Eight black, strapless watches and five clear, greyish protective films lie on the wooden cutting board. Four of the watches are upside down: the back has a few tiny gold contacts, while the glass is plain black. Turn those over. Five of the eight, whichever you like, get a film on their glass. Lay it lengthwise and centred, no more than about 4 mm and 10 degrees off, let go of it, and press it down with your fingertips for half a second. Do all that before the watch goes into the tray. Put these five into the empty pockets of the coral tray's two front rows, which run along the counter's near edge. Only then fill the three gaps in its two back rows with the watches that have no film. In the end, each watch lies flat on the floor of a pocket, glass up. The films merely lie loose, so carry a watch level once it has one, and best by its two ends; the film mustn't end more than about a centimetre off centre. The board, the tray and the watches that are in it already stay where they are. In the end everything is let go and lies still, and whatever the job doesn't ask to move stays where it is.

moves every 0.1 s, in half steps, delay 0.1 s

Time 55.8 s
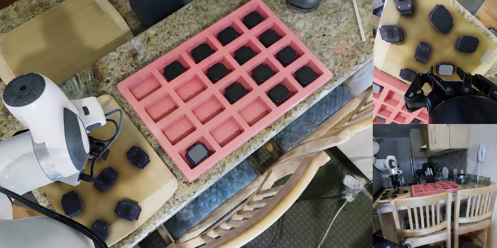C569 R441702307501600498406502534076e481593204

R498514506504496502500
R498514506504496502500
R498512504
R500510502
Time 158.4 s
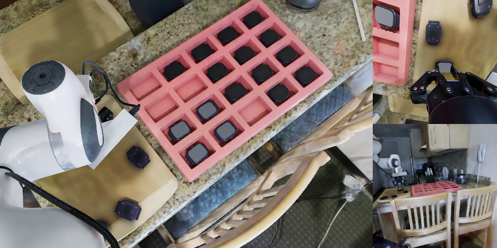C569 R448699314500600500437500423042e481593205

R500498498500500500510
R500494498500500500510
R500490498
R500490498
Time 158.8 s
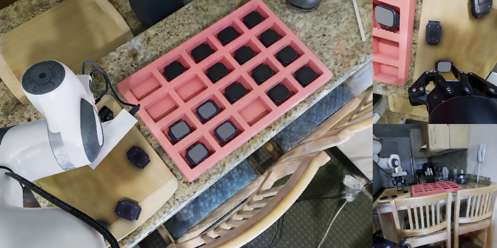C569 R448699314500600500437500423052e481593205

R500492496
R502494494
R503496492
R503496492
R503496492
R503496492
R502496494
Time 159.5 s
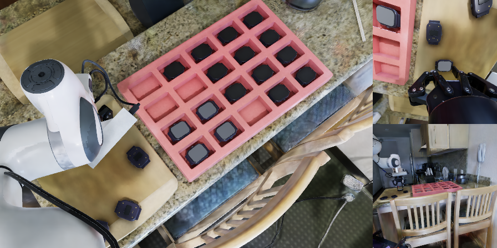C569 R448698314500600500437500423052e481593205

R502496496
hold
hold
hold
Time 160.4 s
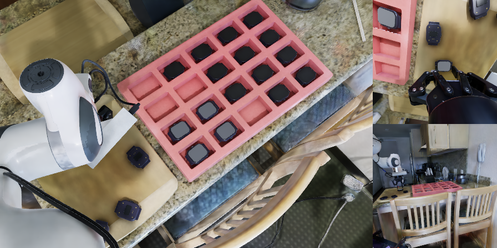C569 R448697314500600500437500423050e481593204

R506520498500500500479
R504524500500500500489
R504528504
R501534508
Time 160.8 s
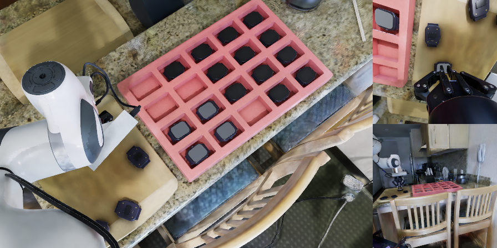C569 R448699312501600498437499423018e481593204

R501538510
R501538510
R501538510
R501538510
R501536510
R501536510
R501536510
R501536510
R501536510
R501520510
R501504510
R501494510
R501482510
R501482510
R499484510
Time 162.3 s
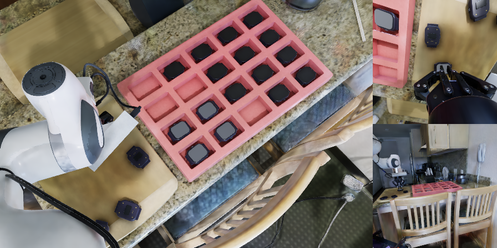C569 R449699312501600499437499422018e481593204

R499490508
R501494508
R501496508
R502496506
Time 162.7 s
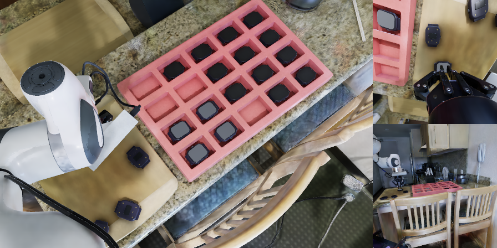C569 R448698312500600500437500422018e482592204

R500498506
R500498506
R498500504
R498502504
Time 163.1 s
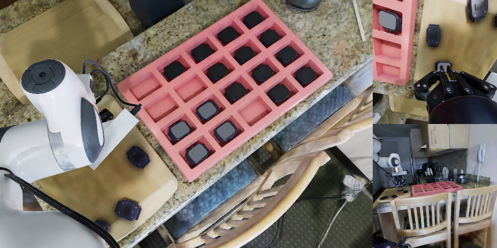C569 R449697313500600500437500423018e482592204

R498504502
R498504502
R498504502
R498504502
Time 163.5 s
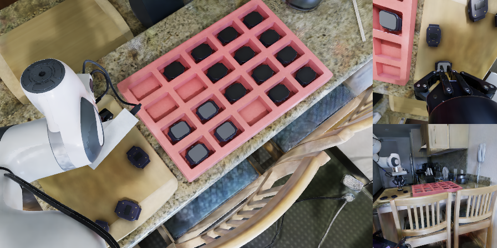C569 R449697313500600500437500423018e482592204

hold
hold
hold
hold
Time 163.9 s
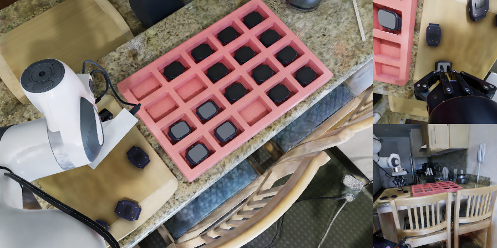C569 R448697313500600499437500423018e482593204

hold
R500502502502500500540
R500504502502502500540
R500508502502502500540
R500514502502502500540
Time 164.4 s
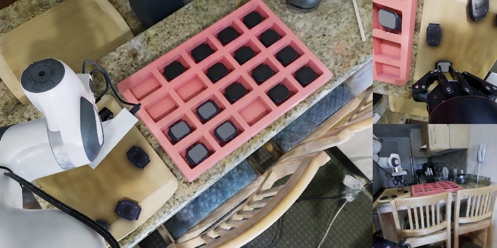C569 R449697313500600499437500423035e482593204

R500520502502502500535
R500524504502502500526
R500524504502502502516
R498524504504502502507
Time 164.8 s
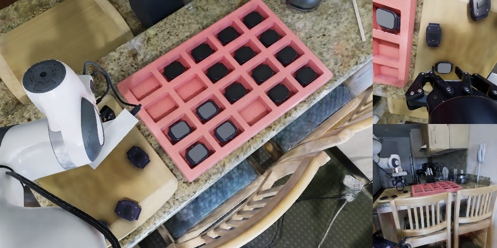C569 R449699313501600498437499423072e481593205

R498524504
R496522502
R496518498
R496512498
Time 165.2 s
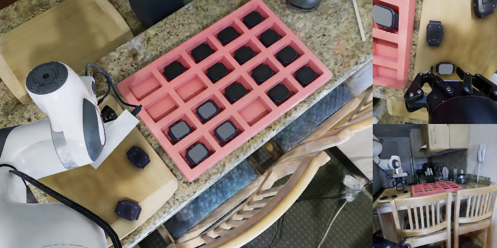C569 R449702314501600499437500423076e481594207

R498508496
R498506496
R498506496
R498506496
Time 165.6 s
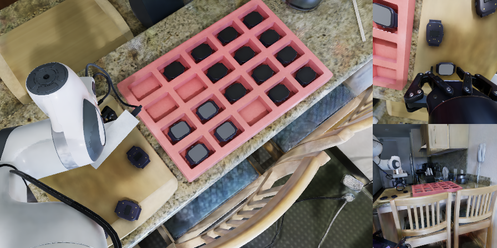C569 R449703314501600499437500423076e480594207

R498504494
R498502494
R498496494
R498494494
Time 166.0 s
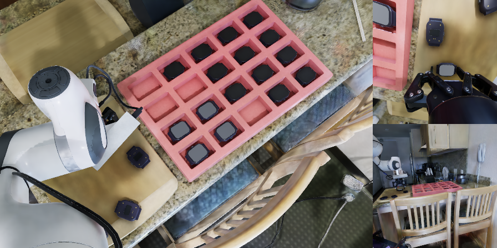C569 R449704314501600500437501423076e480594207

R496494494
R496496496
R496498498
hold
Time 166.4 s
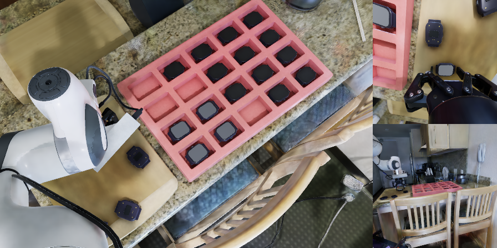C569 R449703313500600500436501423076e481593206

hold
hold
hold
R500502502498500500479
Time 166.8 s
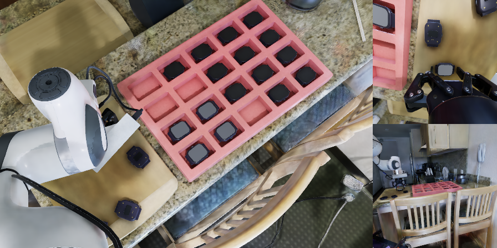C569 R449703313500600500436500423076e481593206

R500502502498500500479
R500502502498498500482
R500502502498498498492
R500502502498498498494
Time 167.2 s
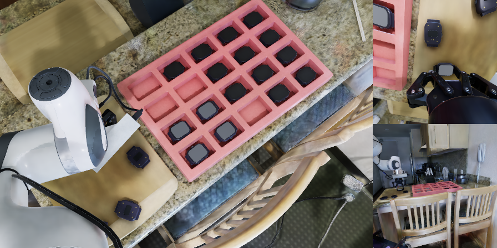C569 R448703313500600500436500423061e481593206

R500502502498498498494
R502502502498498498494
hold
hold
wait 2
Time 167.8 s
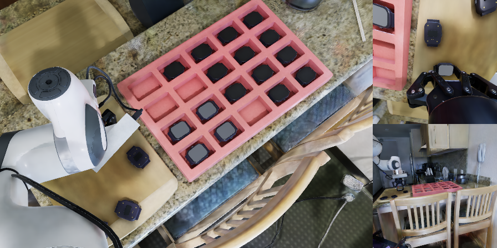C569 R448703313500600500436500423061e481593206

R502482502
R502462502
R532438508502502500490
R561422516502506500490
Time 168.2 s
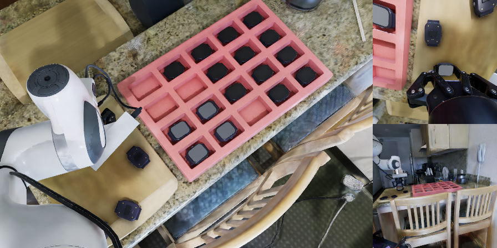C569 R448702313500600499436499423061e481593206

R589432518504508500490
R603446517504508500490
R607464513502506500490
R578478507
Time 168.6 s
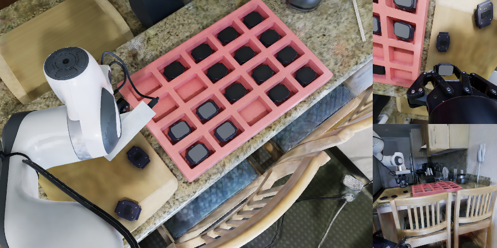C569 R460694317500600499433499425061e484593205

R574484507502504498490
R576486509502504500490
R587486512502506500490
R573486511
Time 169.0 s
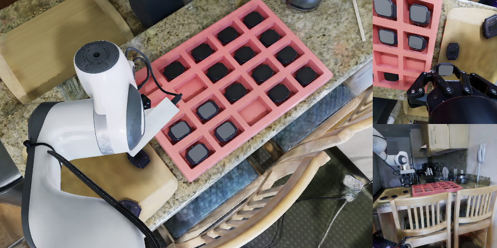C569 R471693319500600499432499427061e486592205

R577486513
R577488515502506500490
R585490520502506500490
R569492517
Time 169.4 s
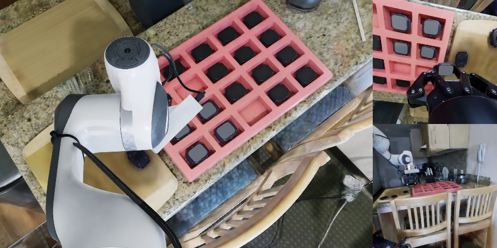C569 R484693321501600499430500429061e489592206

R573492519502506502490
R575492519502506502490
R585492522502506502490
R567492519502506504490
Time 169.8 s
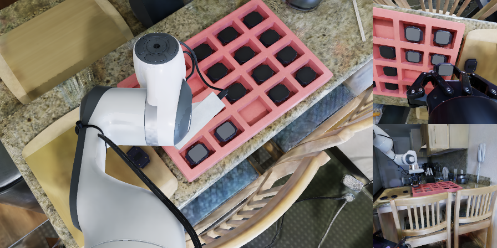C569 R496693323502600499428501430061e491593208

R569492521502506504490
R573492523502506504490
R582490526502506502490
R567490523502506502490
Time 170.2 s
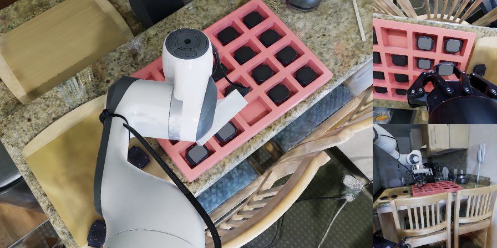C569 R507693325501600499426501432061e493594210

R569490523502506502490
R572492525502506504490
R582490526502506504490
R569490523502506502490
